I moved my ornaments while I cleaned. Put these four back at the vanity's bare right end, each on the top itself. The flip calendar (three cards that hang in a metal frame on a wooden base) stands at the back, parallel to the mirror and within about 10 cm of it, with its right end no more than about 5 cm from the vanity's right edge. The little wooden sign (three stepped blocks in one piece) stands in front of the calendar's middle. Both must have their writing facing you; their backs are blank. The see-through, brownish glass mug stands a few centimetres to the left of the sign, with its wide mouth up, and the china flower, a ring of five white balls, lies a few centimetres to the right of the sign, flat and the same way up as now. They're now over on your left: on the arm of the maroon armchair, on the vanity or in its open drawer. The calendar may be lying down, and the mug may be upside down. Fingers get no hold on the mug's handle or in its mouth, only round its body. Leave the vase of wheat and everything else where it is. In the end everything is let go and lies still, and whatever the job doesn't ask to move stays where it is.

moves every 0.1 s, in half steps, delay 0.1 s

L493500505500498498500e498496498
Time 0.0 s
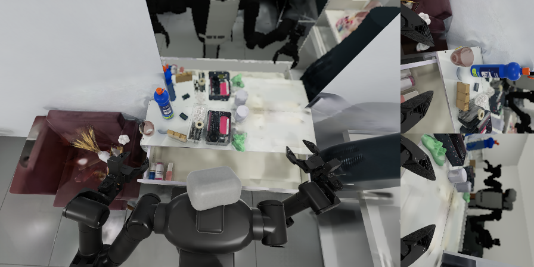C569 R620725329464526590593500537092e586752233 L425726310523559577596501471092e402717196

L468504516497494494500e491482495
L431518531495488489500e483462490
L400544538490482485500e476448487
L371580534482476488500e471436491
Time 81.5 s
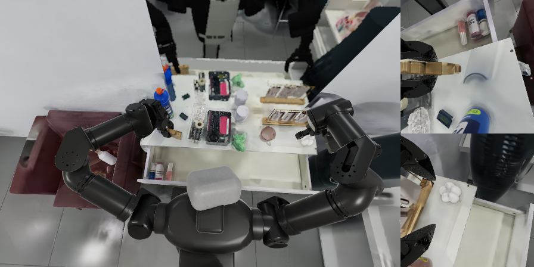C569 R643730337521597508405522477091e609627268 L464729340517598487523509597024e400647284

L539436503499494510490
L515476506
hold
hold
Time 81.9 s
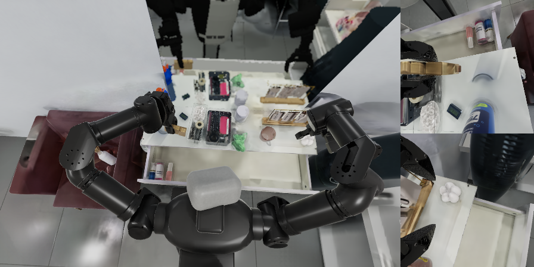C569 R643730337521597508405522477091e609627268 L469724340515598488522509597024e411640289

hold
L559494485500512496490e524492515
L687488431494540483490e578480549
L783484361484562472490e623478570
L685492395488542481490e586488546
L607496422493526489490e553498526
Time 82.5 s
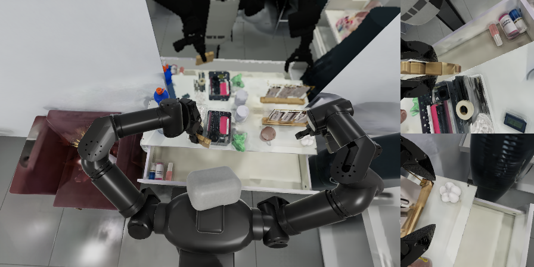C569 R643730337521597508405522477091e609627268 L506722321522594475550511586024e421638295

L554498461495510493490e526502513
L525498477498508496490
hold
hold
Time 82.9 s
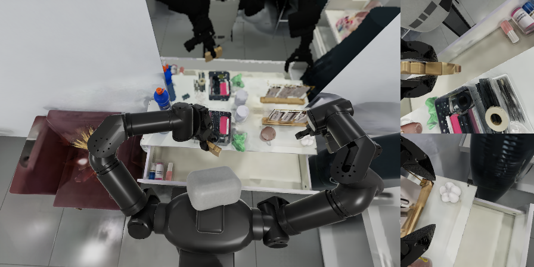C569 R643730337521597508405522477091e609627267 L513722316524593472554512583024e426638297

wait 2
R467498510503494506500e499496494
R381486533510482519500e494484483
R269462552518464536500e482468468
R184430536522448546500e472456455
R294448513513464527500e482470468
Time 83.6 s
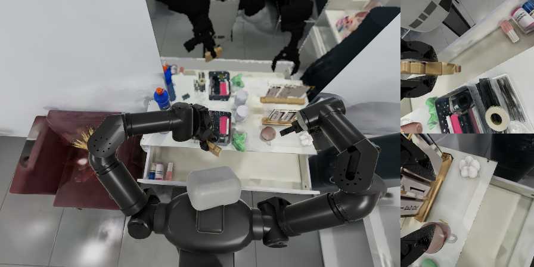C569 R597722344493598520411503455091e605622262 L513722316524593472554511583024e426638297

R284438476511460525500e479470460
R211422424512446533500e473460443
R291436439511460523500e478470454
R334454411506464513500e480476454
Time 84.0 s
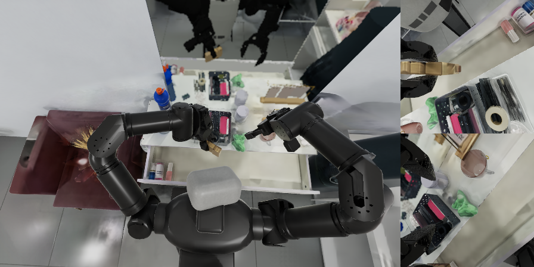C569 R556711335472594522425493434091e601616254 L513722316524593472554511583024e426638297

R313460370504456516500e475474447
R330464358503456512500e475474441
R412486404502474504500e485486461
R467496462502488502500e494494483
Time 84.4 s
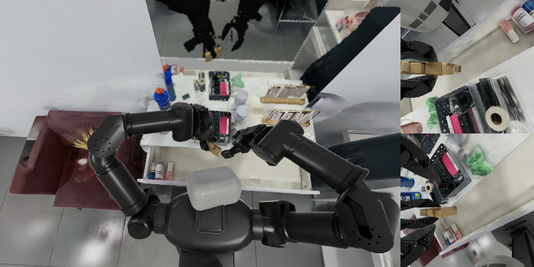C569 R526705311460590514445488417091e598612246 L513722316524593472554511583024e426638297

R493498493
hold
hold
hold
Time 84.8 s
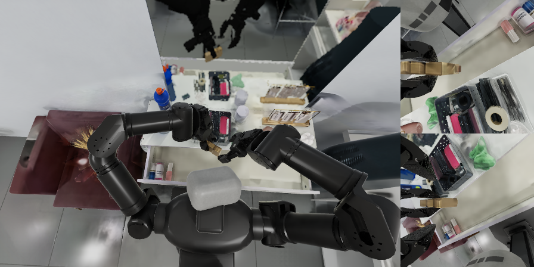C569 R526705310459590514446488417091e597611245 L513722316524593472554511583024e426638297

R492506503500500500466
R485516508500500500466
R481522506500500500471
R478522505500500500486
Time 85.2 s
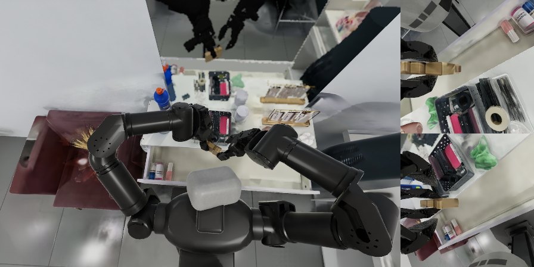C569 R523708312459590515446489417059e595611247 L513722316524593472554511583024e426638297

R482520504
R488520501
R490520501
R490520499
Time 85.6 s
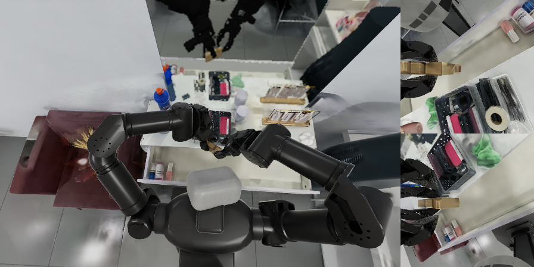C569 R520712313459590515446489417058e593610250 L513722316524593472554511583024e426638297

R490520499
R492518499
R494516499
R494514499
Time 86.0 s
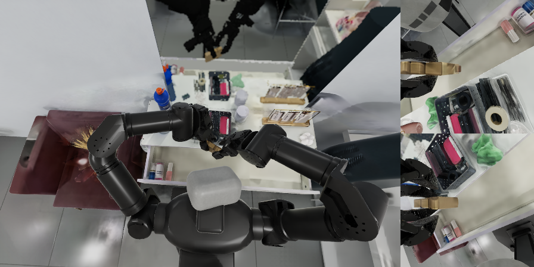C569 R519715313459590515446489417058e592611253 L513722316524593472554511583024e426638297

R494512499
R494512499
R494512499
R496510498
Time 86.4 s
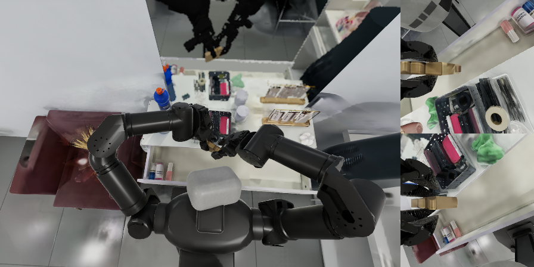C569 R518717313459590515446489417058e591611254 L513722316524593472554511583024e426638297

R496508498
R496508500
R496508498
R496508498
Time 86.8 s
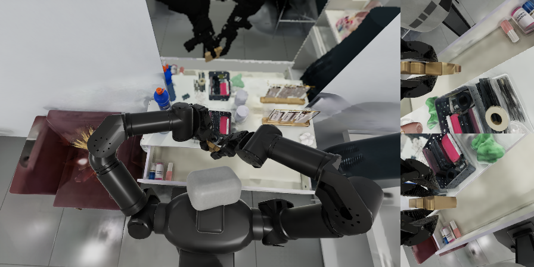C569 R517718314459590515446489417058e590611255 L513722316524593472554511583024e426638297

R496508498
R496508498
R494510499
R494510499
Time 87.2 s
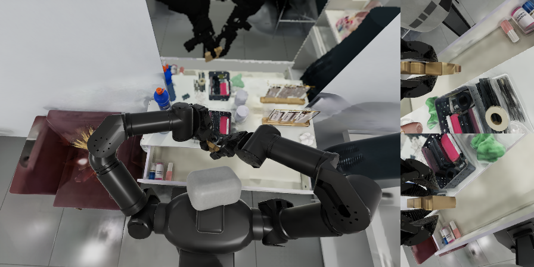C569 R517720314459590515446489417058e590611257 L513722316524593472554511583024e426638297

R496508498
R496506498
R498504498500500500460
R498502498500500500460
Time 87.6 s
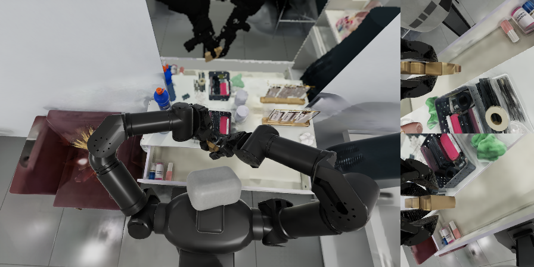C569 R516721314459590515446489417040e589611258 L513722316524593472554511583024e426638297

R498502498500500500460
R498502500500500500469
R500500500500500500475
R500500500500500500475
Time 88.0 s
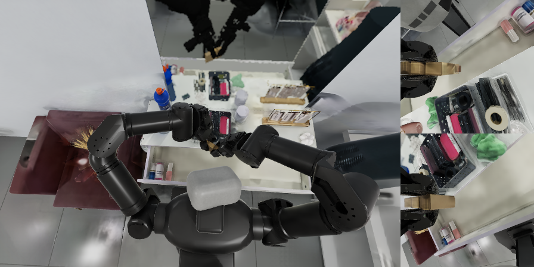C569 R516721314460590515446489417025e589611258 L513722316524593472554511583024e426638297

R500500500500500500475
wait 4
L500498500500500500527
L500498500500500500527
L500500500502500500524
L500500502502500502510
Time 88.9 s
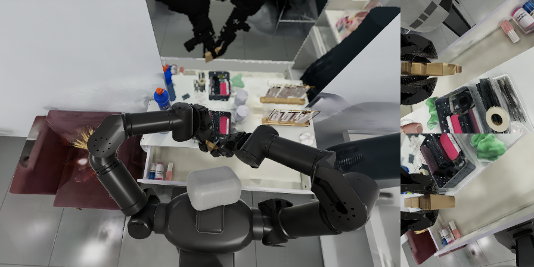C569 R516721314460590515446489417025e589611258 L513722316524593472554511583047e426638297

hold
hold
hold
hold
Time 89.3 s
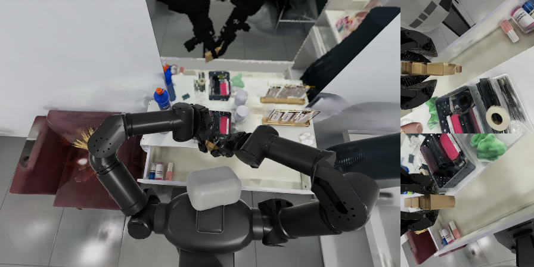C569 R516721314460590515446489417025e589611258 L513722316523593472554511583050e426637297

L493476509
L488450516
L485426526502500498540
L481416528502500498540
L490448519502498498534
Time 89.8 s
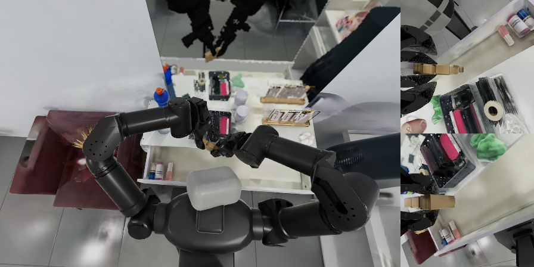C569 R516721314460590515446489417025e589611258 L509709320523593472554512583076e425635294

L499482508502498498516
L500500500498500500506
hold
hold
